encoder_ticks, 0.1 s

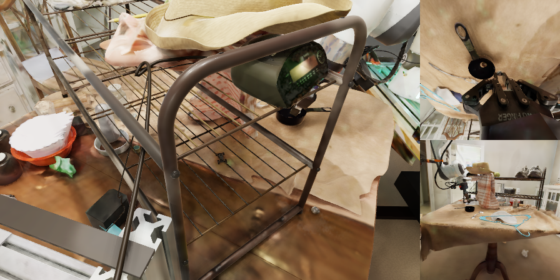R joints 36 13 -8 -141 -40 162 80, 459 250 82, 29 -8 -95, 25 97 0, 17. Camera 661 892 496, 4 -76 -64, -100 -6 0
2462,2191,1961,441,1592,3895,2960,17

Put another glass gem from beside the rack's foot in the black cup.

2398,2142,1968,370,1673,3918,2825,0
